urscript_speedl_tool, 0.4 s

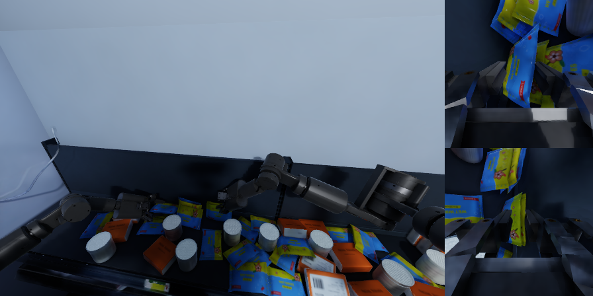R -8 535 510, -41 77 49, 11 -49 86, 22. L -301 604 542, 55 65 52, 6 59 -80, 45. Base. Camera 653, 0 44 90, 100 -1 0

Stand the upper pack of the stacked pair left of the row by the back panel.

speedl(in_tool([0.000, 0.000, 0.000, 0.00, 0.00, 0.00]), a=5) # right
rq_move(178) # right
speedl(in_tool([0.024, -0.017, -0.009, 0.13, 0.34, 0.57]), a=5) # left
rq_move(112) # left
set_base([0.000, 0.000, -0.009])
